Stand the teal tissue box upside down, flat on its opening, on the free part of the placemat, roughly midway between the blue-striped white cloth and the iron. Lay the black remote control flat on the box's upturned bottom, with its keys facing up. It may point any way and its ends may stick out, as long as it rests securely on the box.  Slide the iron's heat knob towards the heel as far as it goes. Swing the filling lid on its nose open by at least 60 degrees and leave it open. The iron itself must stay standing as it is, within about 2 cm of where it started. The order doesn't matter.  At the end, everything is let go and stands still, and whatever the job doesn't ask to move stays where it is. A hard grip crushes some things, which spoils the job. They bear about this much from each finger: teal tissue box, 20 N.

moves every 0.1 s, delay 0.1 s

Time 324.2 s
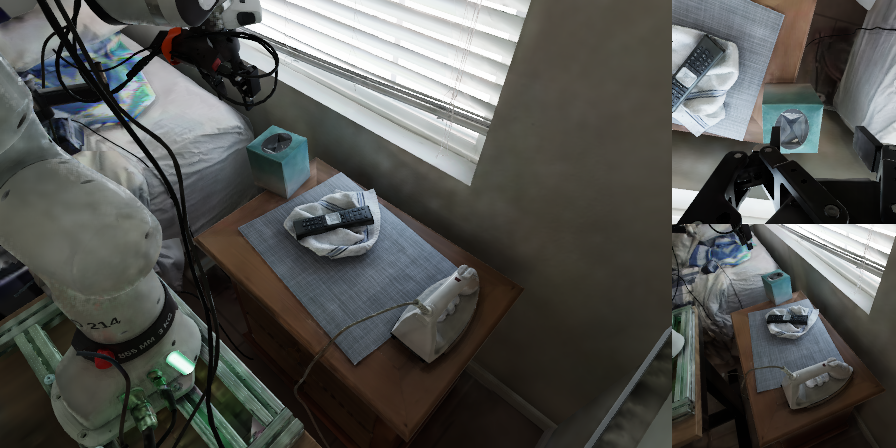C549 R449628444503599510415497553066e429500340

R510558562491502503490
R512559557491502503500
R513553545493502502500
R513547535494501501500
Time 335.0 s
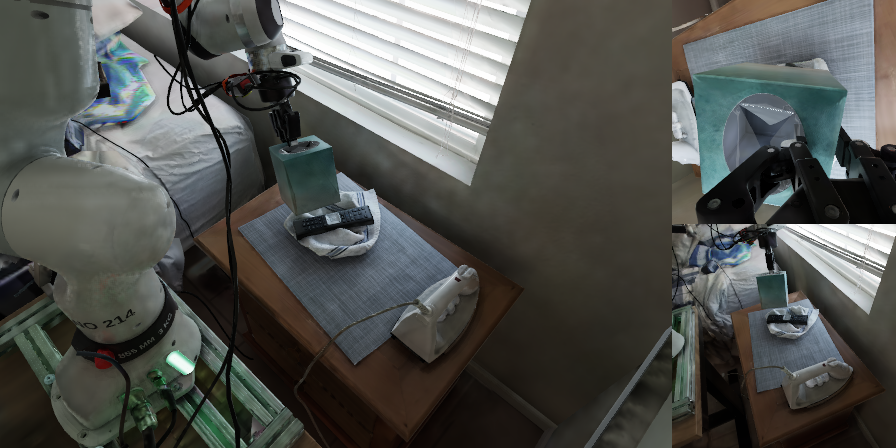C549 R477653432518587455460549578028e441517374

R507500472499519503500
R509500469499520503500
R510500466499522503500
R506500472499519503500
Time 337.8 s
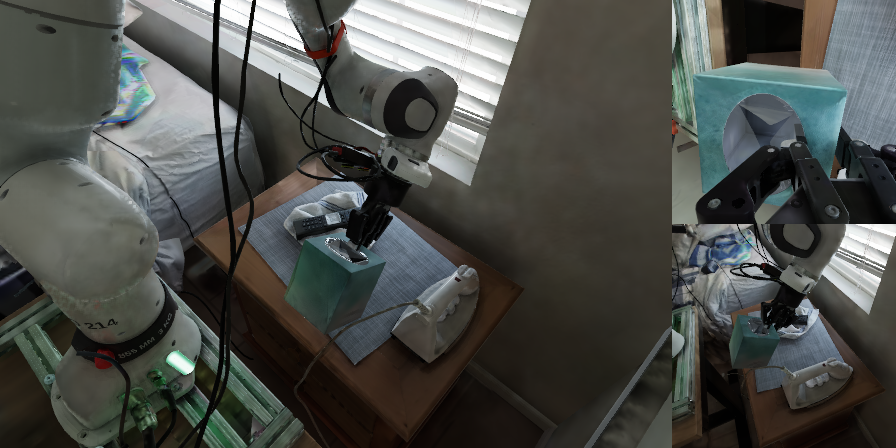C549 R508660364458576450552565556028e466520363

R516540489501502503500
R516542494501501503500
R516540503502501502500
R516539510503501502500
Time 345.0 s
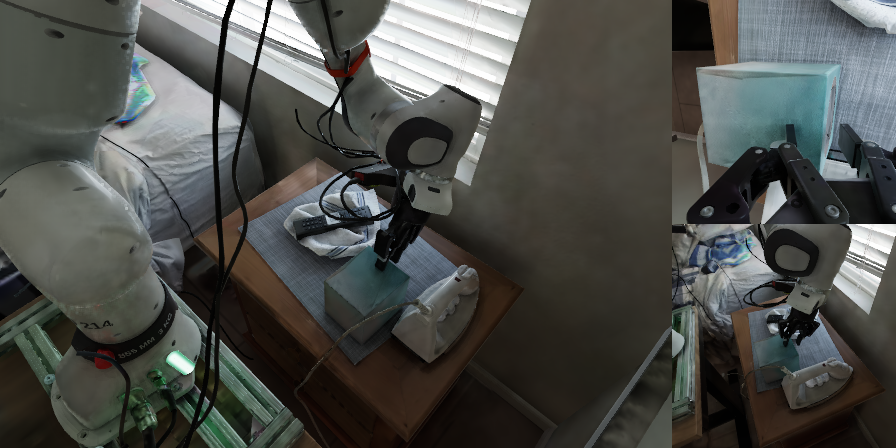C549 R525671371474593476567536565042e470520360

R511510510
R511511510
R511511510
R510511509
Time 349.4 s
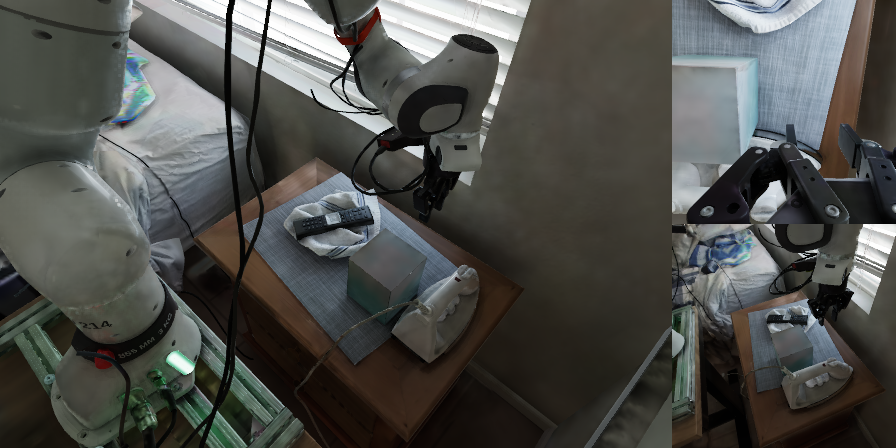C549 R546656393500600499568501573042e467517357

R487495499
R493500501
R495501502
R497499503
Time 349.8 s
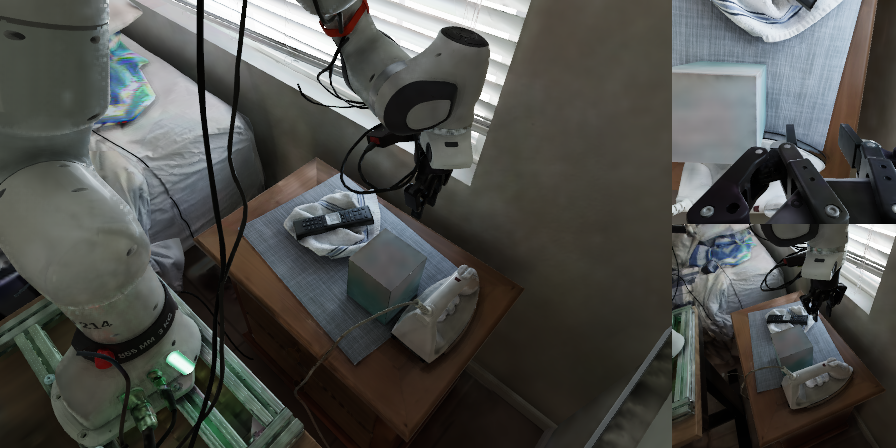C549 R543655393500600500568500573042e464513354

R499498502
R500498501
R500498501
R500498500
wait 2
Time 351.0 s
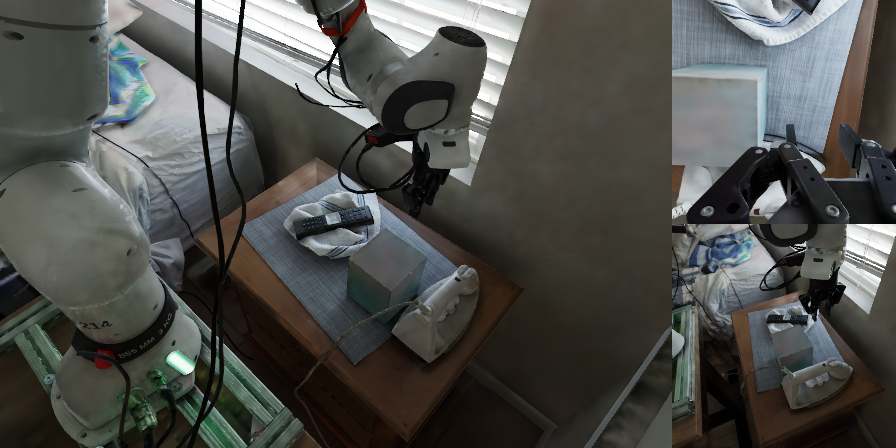C549 R541655392497600499568502573042e464513354

R472506459488503510500
R472506456486503510500
R474505458486503509500
R476508458486502509500
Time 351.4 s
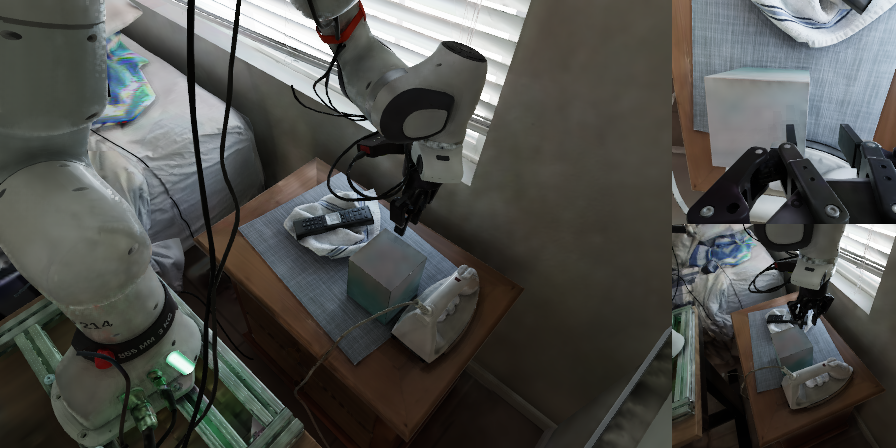C549 R532658381486599490569517571042e463513353

R477512457487502509500
R485510466489501506500
R490513469490501505500
R493516472490501504500
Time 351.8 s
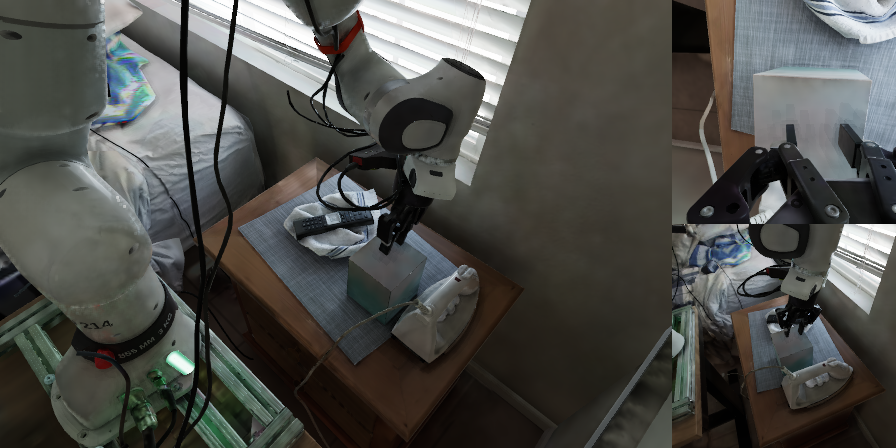C549 R525661372478596484567527569042e464513353

R497519478491500503500
R501521483492500502500
R502522485493500501500
R502525485493500501500
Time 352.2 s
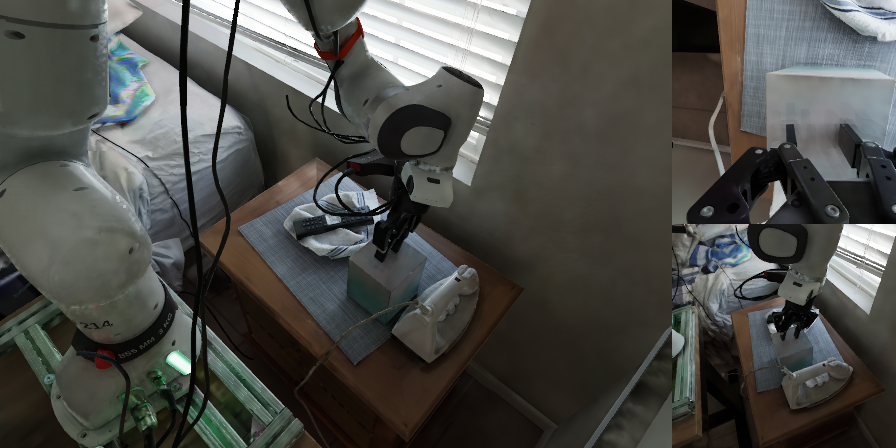C549 R524662370477596482567529568042e464513353

R504526487493500501500
R505527489493500501500
R507527493493500501500
R508527496493500501500
R510527500493500501500
R512527503493500501500
R513527506493500500500
R514527509494500500500
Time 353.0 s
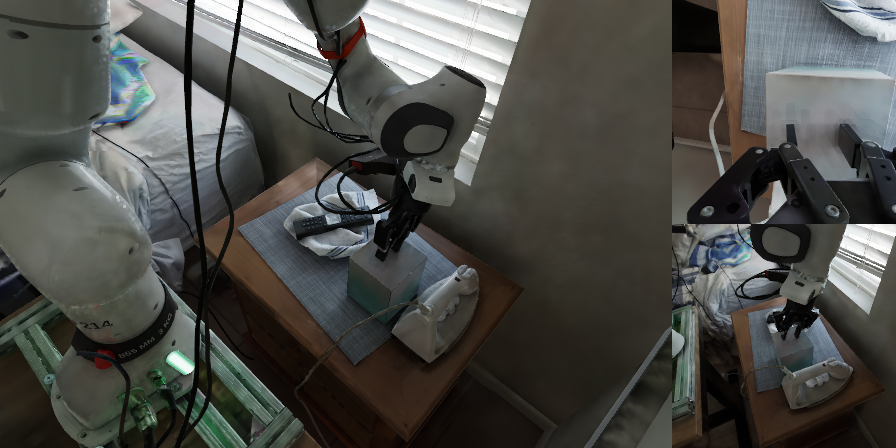C549 R525662371476595481567531568042e465514354

R514528510494500500500
R513529511494500500500
R511529511494501501500
R509530510494501501500
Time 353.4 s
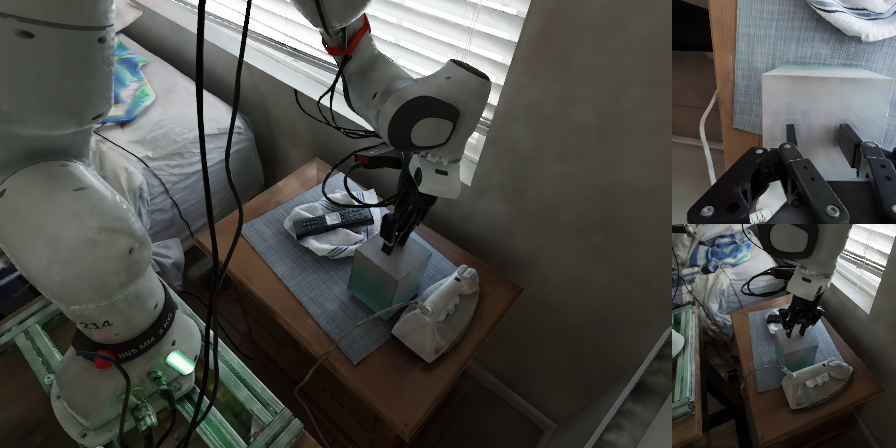C549 R528661375477596481567529568042e466515355

R506527507494501502500
R503524505494501502500
R499518501494501502500
R497512498495501501500
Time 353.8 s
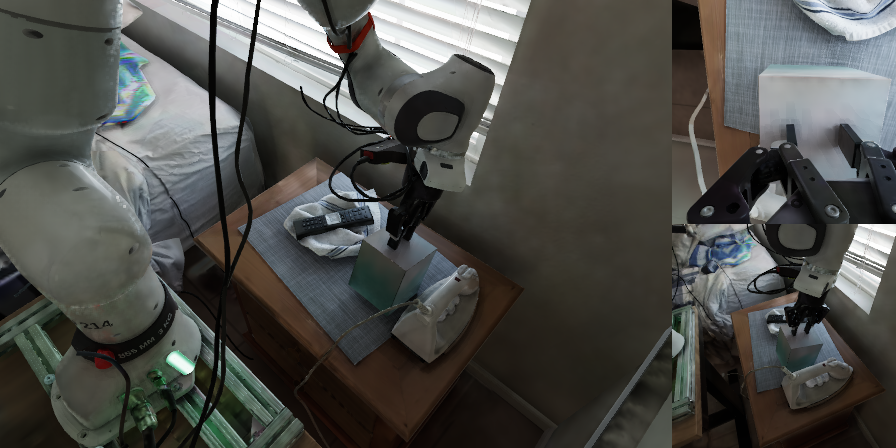C549 R531661377478596481567529569042e466516357

R496500496498501498500
R496489496501501495500
R496489496501501495500
R497489495500501496500
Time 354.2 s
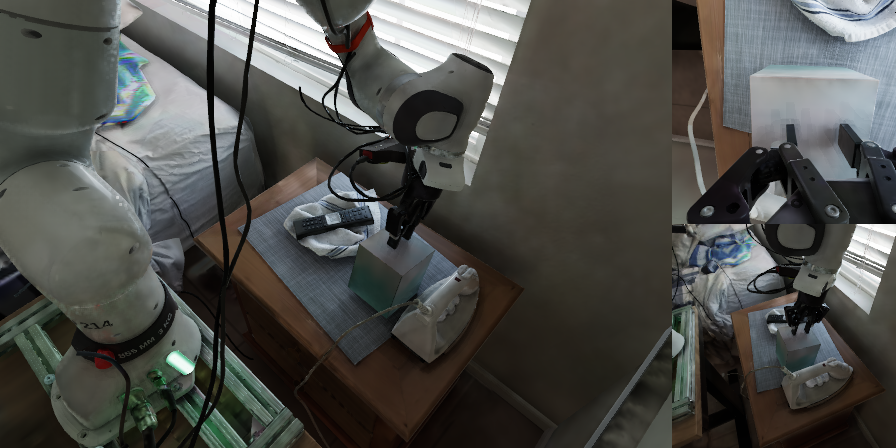C549 R530661378479596483567527569042e466515356

R499492495499502497500
R502496495498502497500
R503499495498501498500
R504500495498501498500
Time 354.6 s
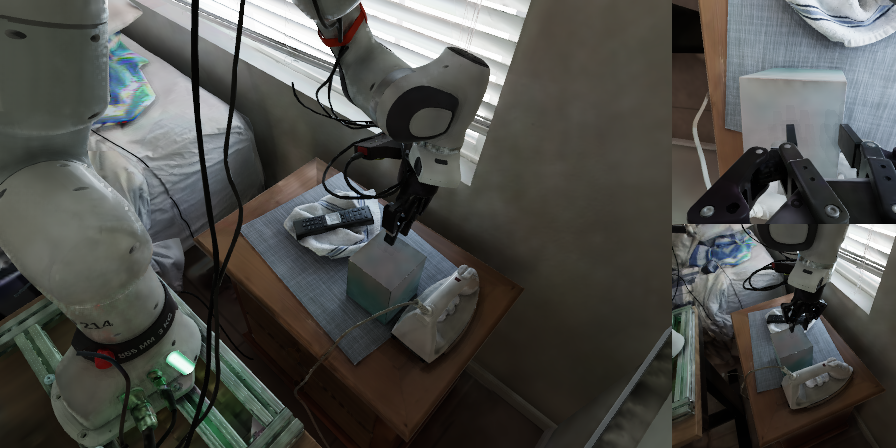C549 R529658378480597484568526569042e464513354

R503500495498501498500
R503500496
R502500497
hold
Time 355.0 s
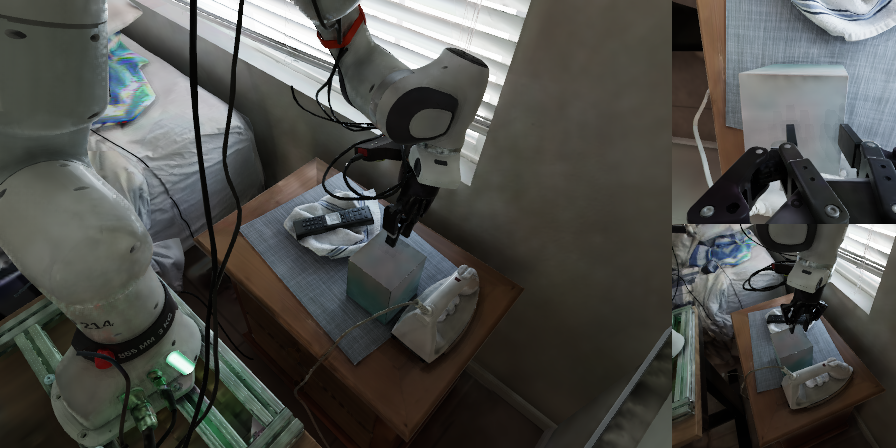C549 R530659376481597483569526568042e464513354

hold
hold
hold
R490499489499499500500
R480498478
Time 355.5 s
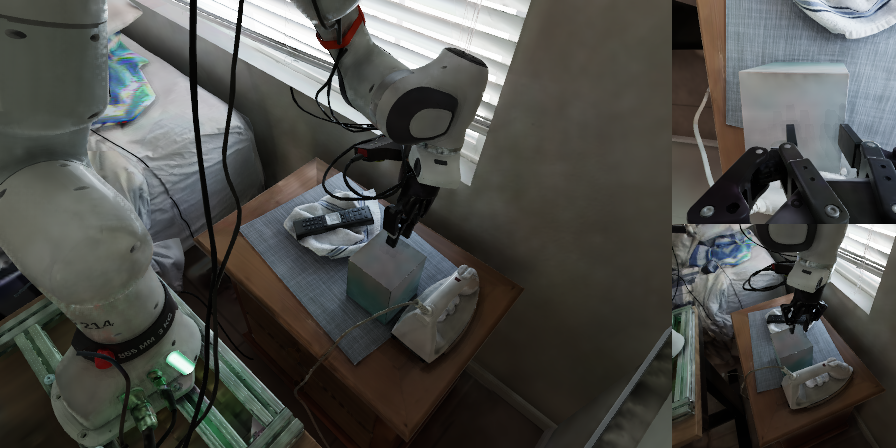C549 R530659376481597482569526568042e463512353

R471498469499498501500
R466496465
R464494464500498501500
R464493465
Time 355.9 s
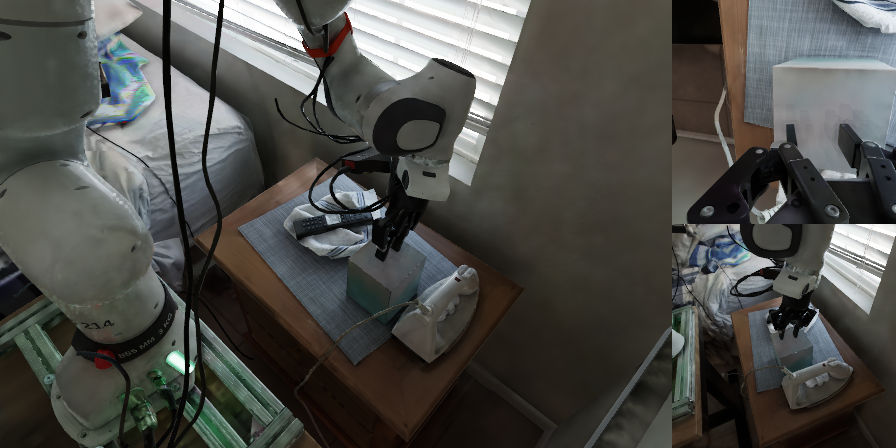C549 R522659366481596479567528568042e460509349

R463493465501498501500
R465493467
R474494477
R478497481501499500500
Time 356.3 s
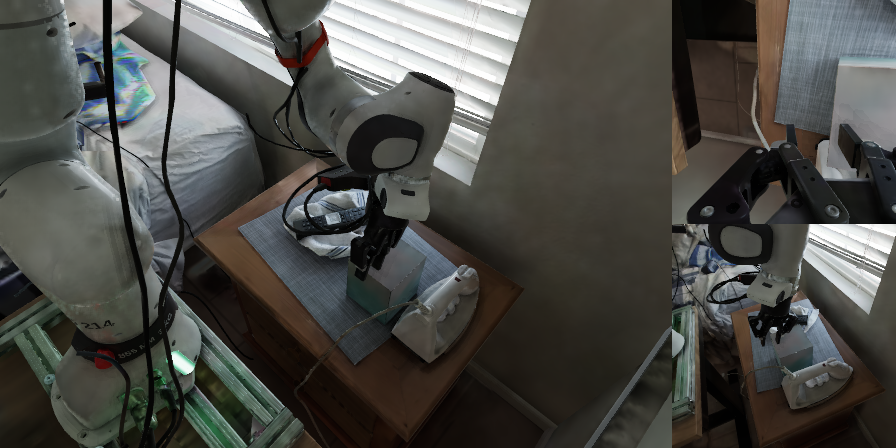C549 R512658355480596478566529569042e456505343

R482501484
R488502488
R493508492
R498511496
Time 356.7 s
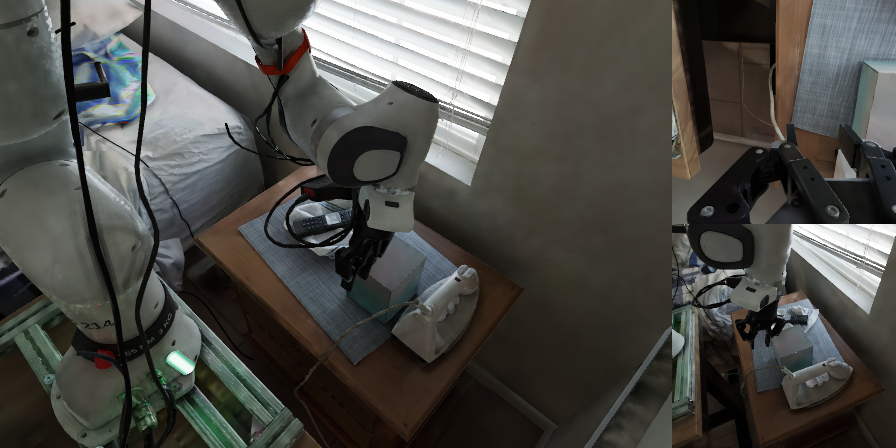C549 R507659352480596479565529570042e454504340

R501513498
R502515499
R503516499
R504517500
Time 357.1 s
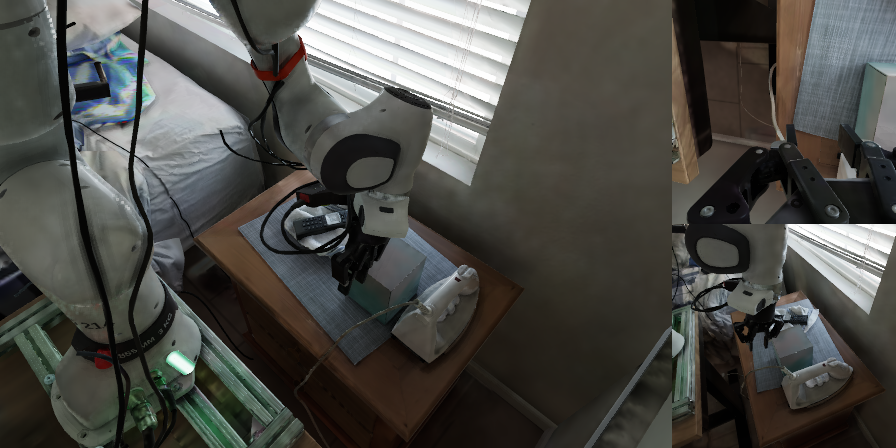C549 R507661351481596479565528570042e454504341

R503517501
R503517502
R503514503
R504512503
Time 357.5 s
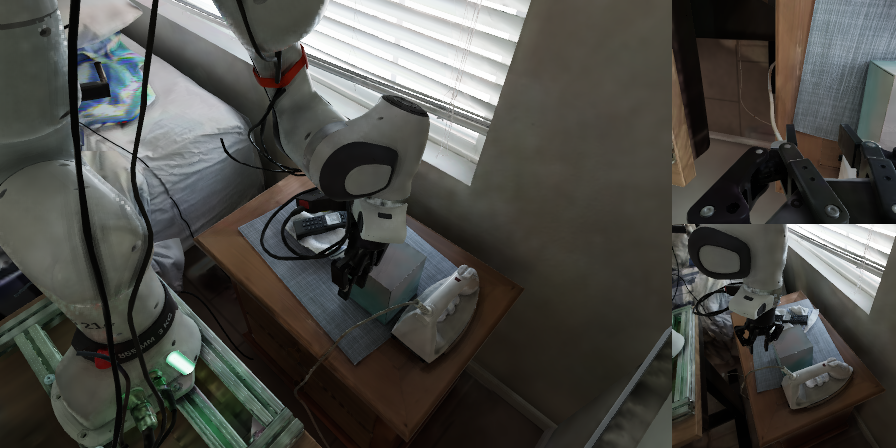C549 R506664351482596478565528570042e456505343

R504509503
R505507503
R505506503
R505506503
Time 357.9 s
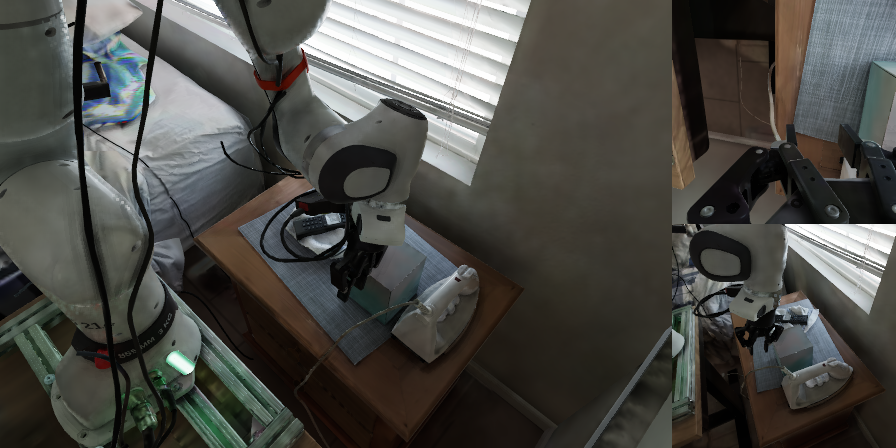C549 R506665351482596478566528570042e457506344

R505506502
R505505501
R504503500
R502501500
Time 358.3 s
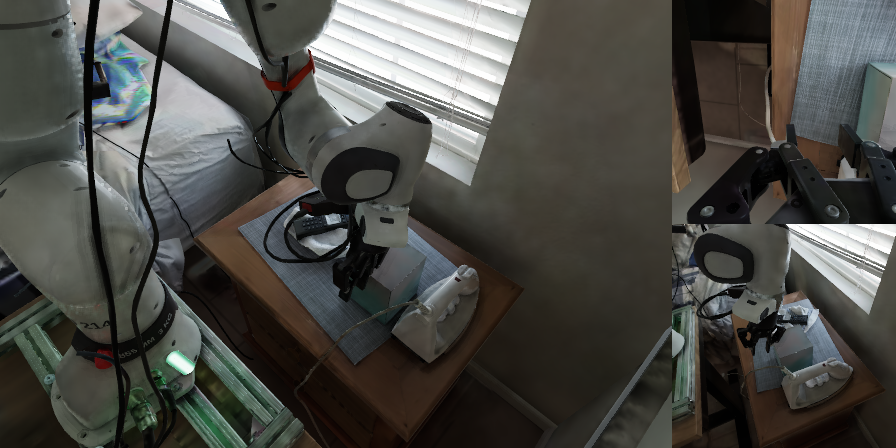C549 R507666351481596479566529570042e458507345

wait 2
R499498501
R499498500
R499498500
R499498500
R499498500
R499498500
R499498500
R499498500
R499498500
R498498500
R498498500
R498499500
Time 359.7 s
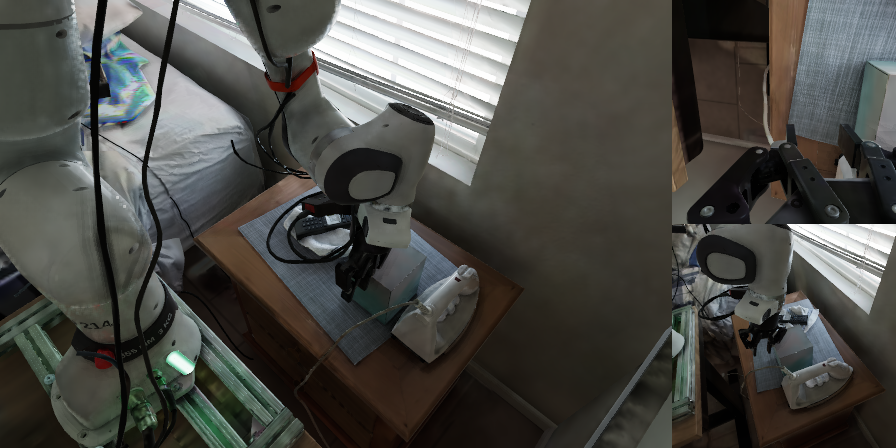C549 R508666352481596479565528570042e459507345

R498499499
R497500499
R497500499
R498500499
hold
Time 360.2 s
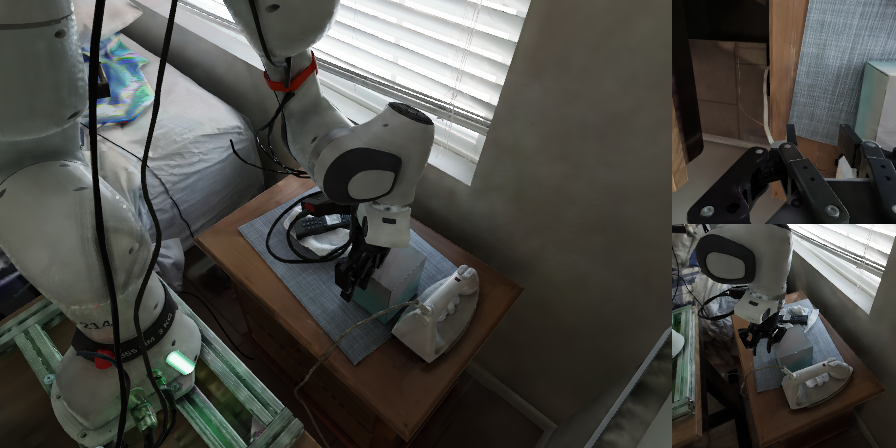C549 R508666351481596479565529570042e458507345

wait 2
R503500504
R506501507
R508501511
R510501514
R512501516
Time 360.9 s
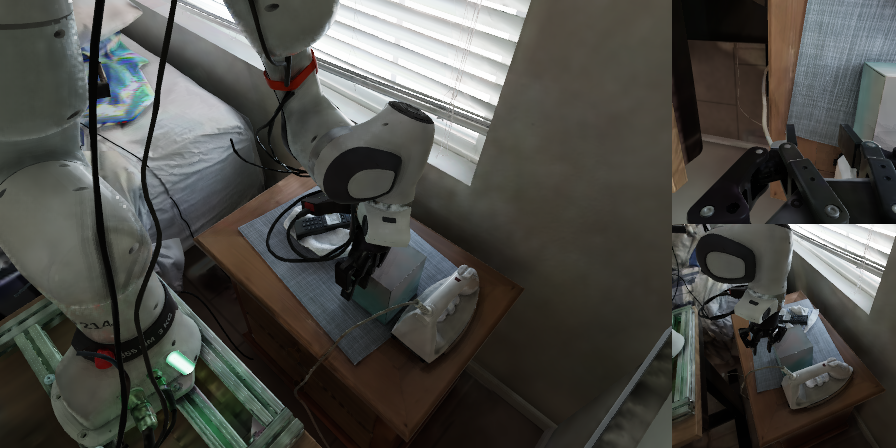C549 R508666353481596480566528570042e458507345

R512502516
R513504516
R513505516
R513507516
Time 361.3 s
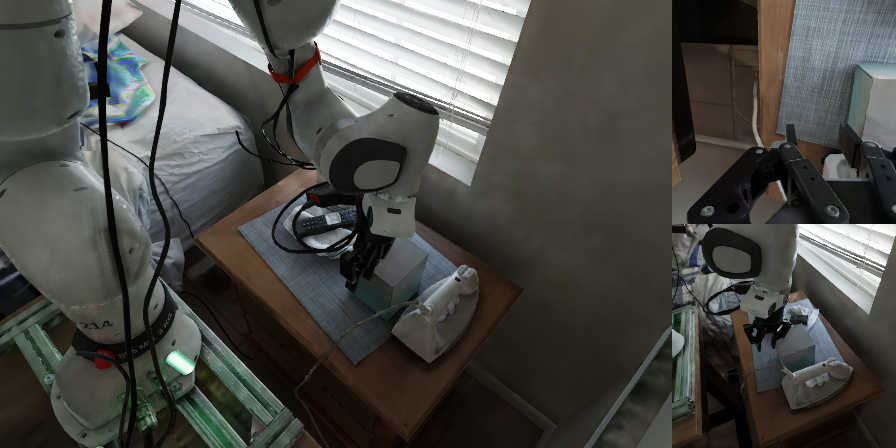C549 R511664357481596481566527571042e458507346

R513508516
R514509516
R514509516
R509506511
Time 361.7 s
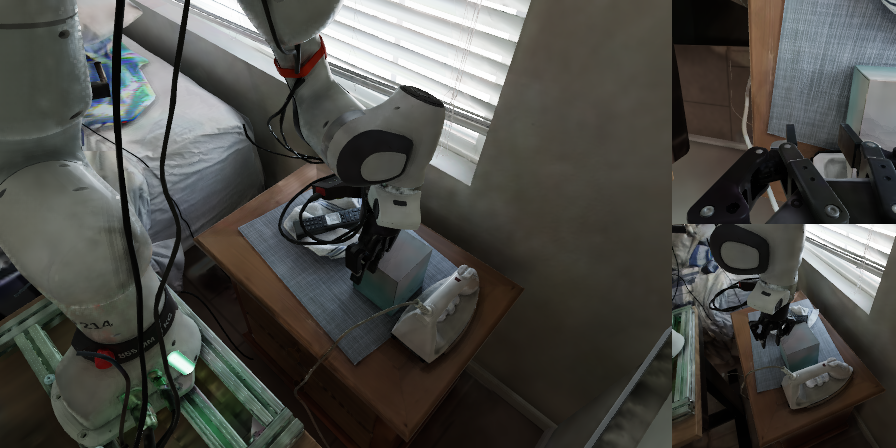C549 R513664360481596481565527571042e459508347

R505502505
R502493503
R501485504
R504476511
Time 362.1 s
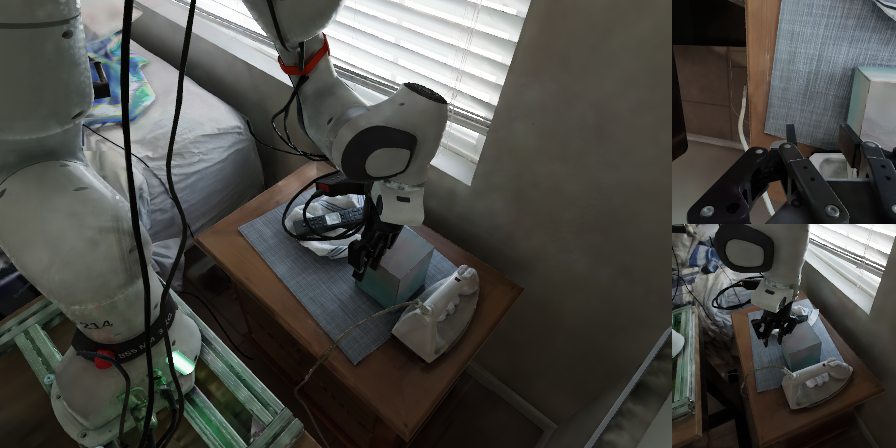C549 R513663361480596481565528571042e458508347

R507470517
R510474519
R511482518497499499500
R511490514497499499500
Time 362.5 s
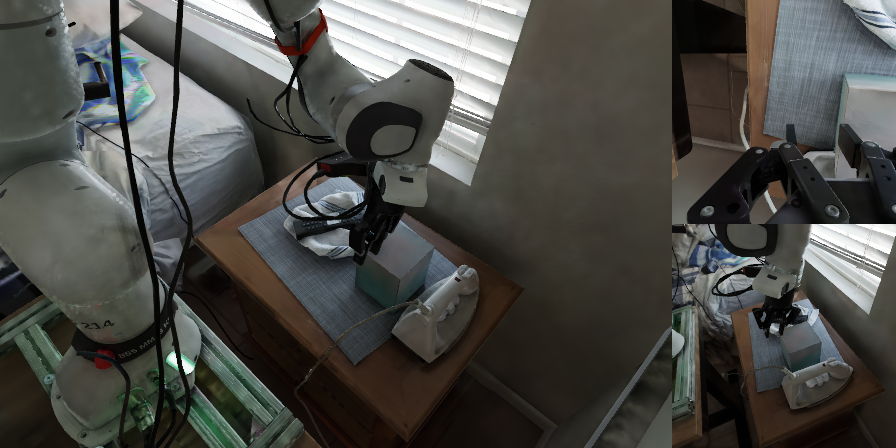C549 R514655367479596482565527571042e456506345

R510496511496499499500
R509499510496500500500
R508500510496500500500
R509500510496500499500
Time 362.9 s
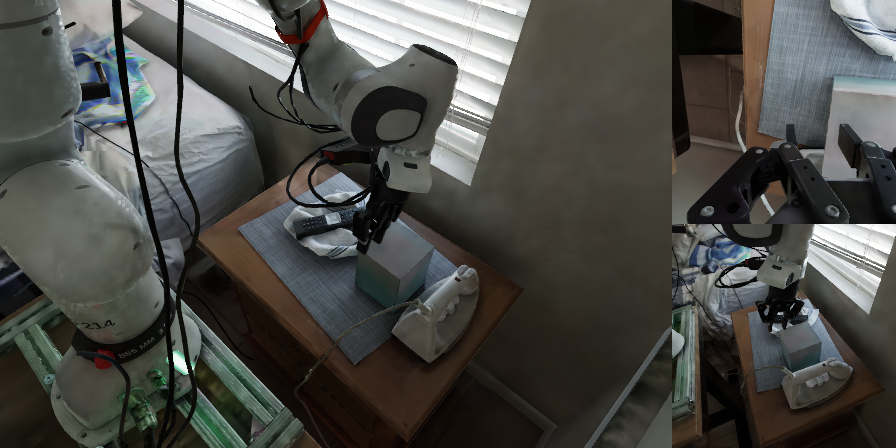C549 R515653369479596482565527571042e455505345

R509501511496500499500
R508503510496500499500
R507504507496500500500
R506505505496500500500
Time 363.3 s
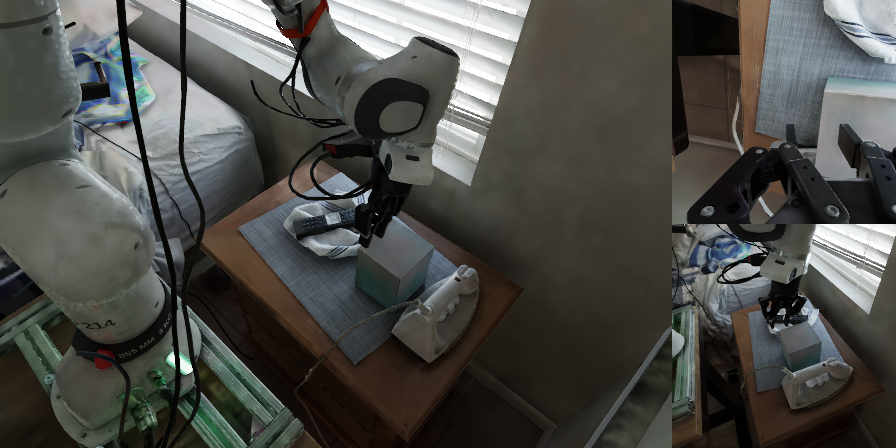C549 R516652372480596482564527572042e455505345

R506506503496501500500
R506507503496501500500
R506507503496500500500
R506507503497500499500
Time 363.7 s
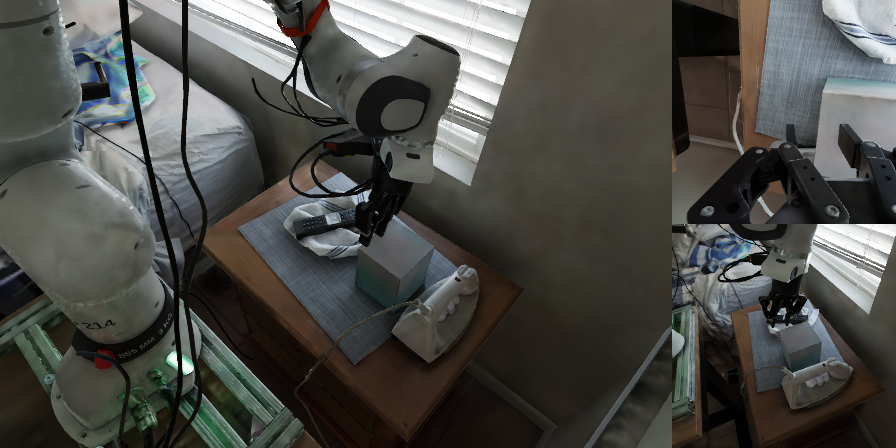C549 R516652372479596481565528571042e455506346

R505505502
R503503500
R502500499
R501498498
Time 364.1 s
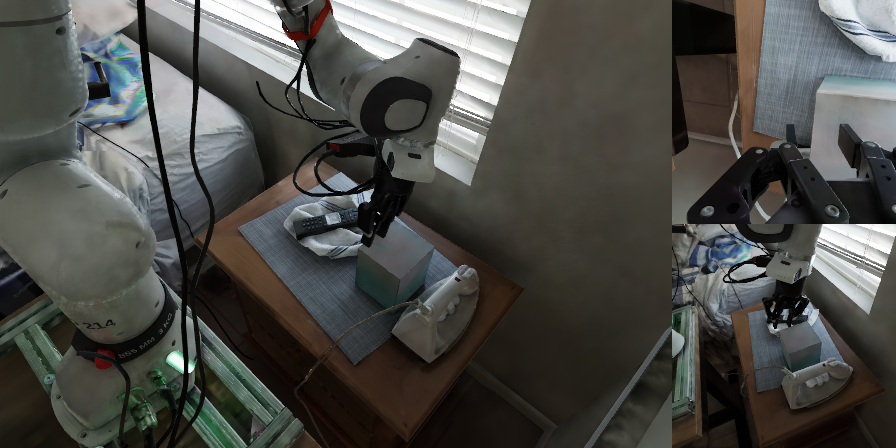C549 R517654373480596479565529570042e456507348

R500497498
R500498499
R499498499
R499498499
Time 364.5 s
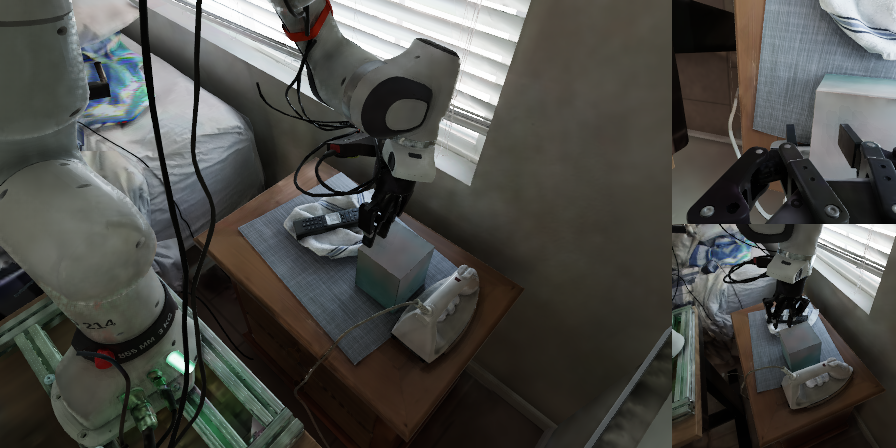C549 R518654373480596479565529570042e457507348

R499498499
R499498499
R499498499
R499498499
R499499498
R498500498
R498500498
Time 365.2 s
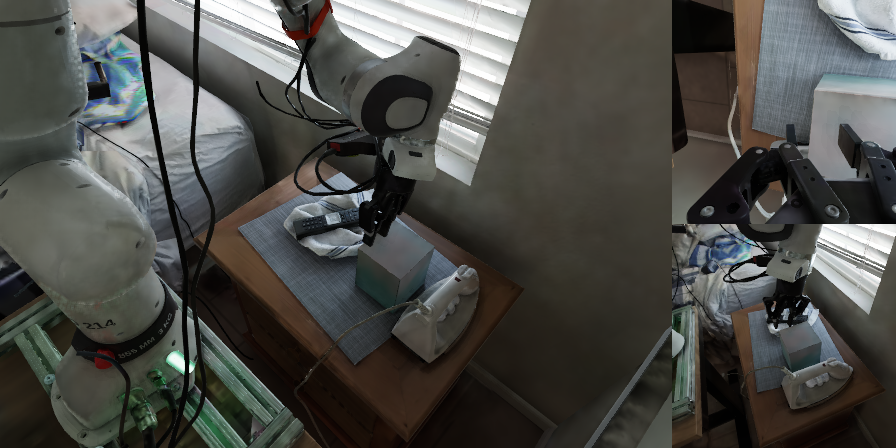C549 R518653373480596479565529570042e456507348

R499501498
hold
hold
hold
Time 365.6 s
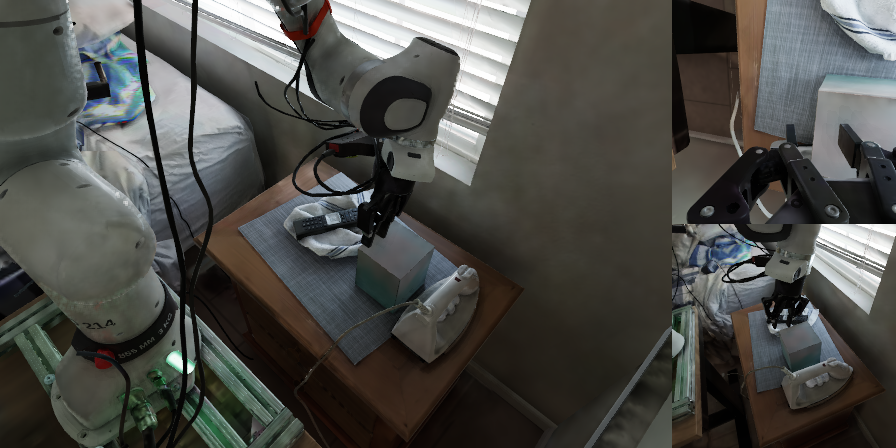C549 R517653372480596479565529570042e456507347

hold
hold
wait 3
R498501505501496500500
R496502510502493500500
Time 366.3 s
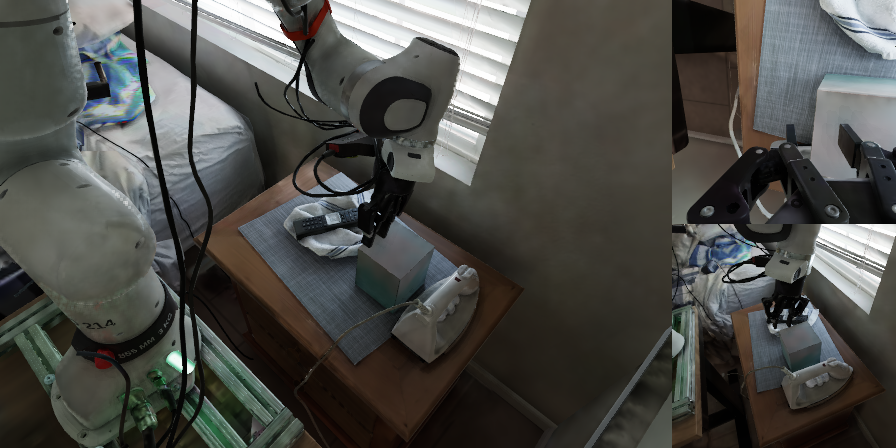C549 R518653372481596479565528570042e456507348

R491504521504485500511
R486506531506479499511
R482507538507475499516
R479508540508473498507
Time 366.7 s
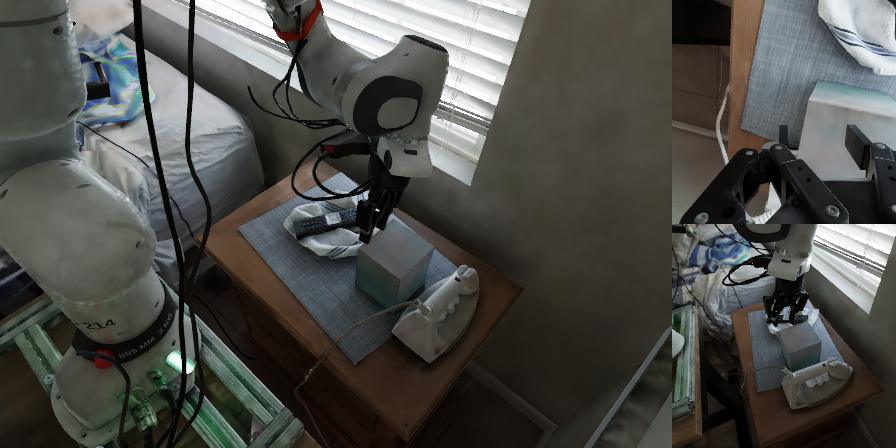C549 R516655379485597481553524582055e455507349

R479509539508473498514
R480509537508473498508
R480512537508473499511
R481515537508473499505
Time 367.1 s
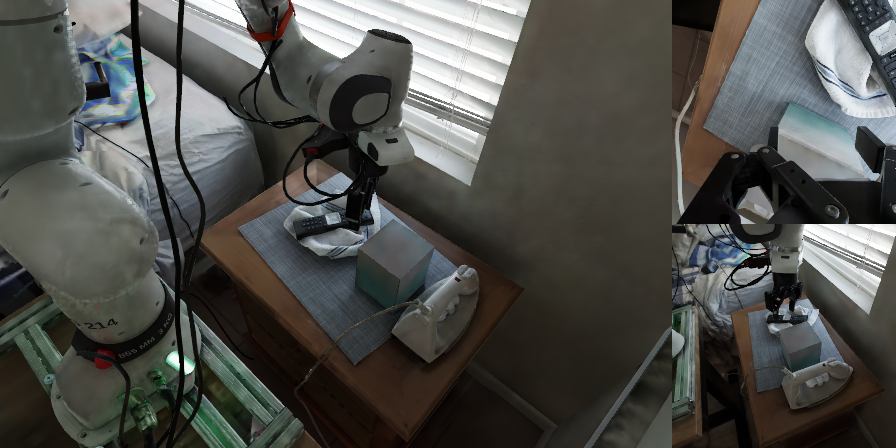C549 R510658391493599487529515594070e453507351

R481522538508473499500
R481528540507474499500
R481536541507475499500
R481541543507475500500
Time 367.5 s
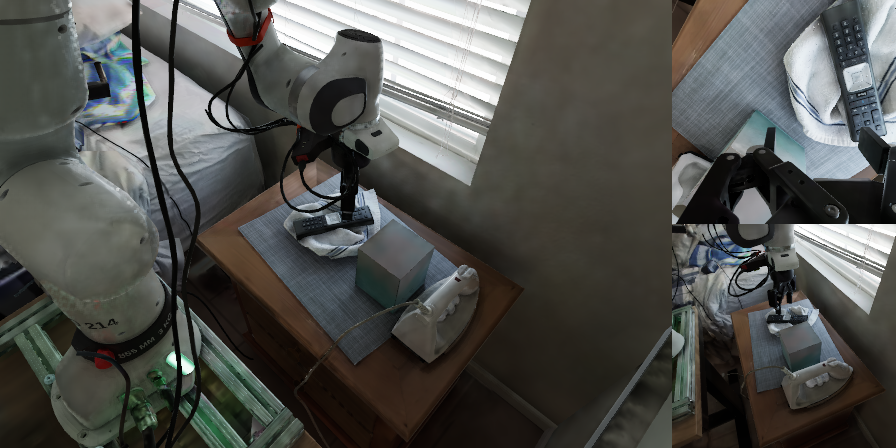C549 R505662402498600494503506600074e454509354

R483540538506479500500
R486537533505483501500
R493529526503488501500
R497522521502491501500
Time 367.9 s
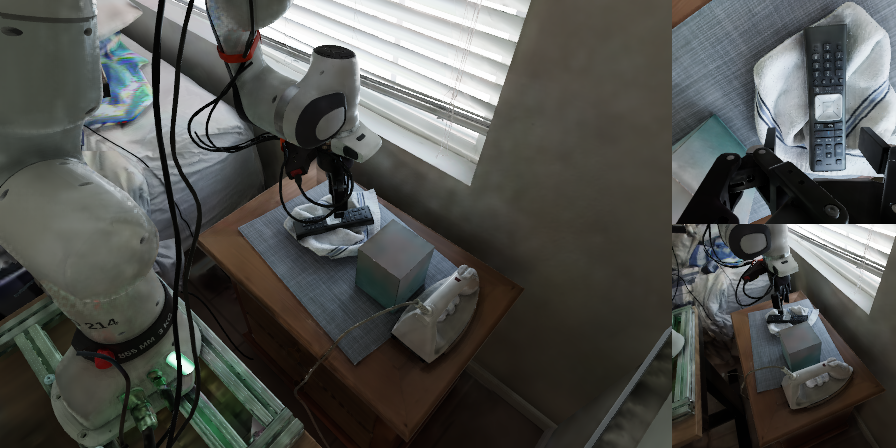C549 R499671410500600499483501598074e456513361

R501516516502495501500
R502511512
R502509509
R501508508
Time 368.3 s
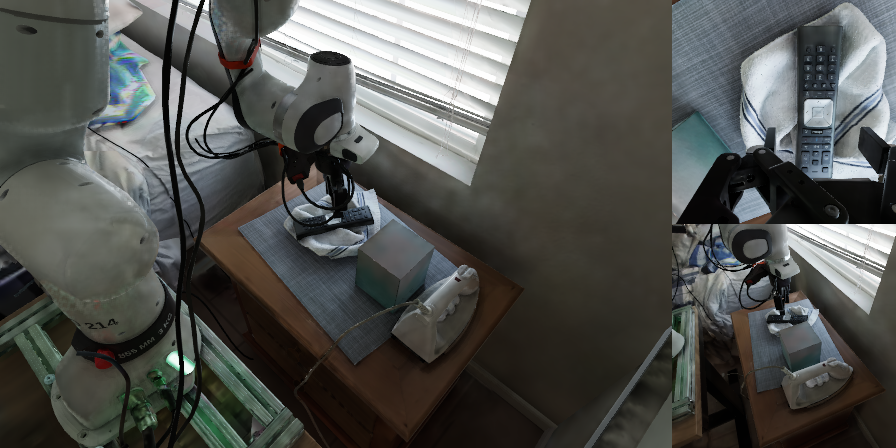C549 R499673412501600500479500598074e458515363

R501508507
R501508507
R501508506
R501506504
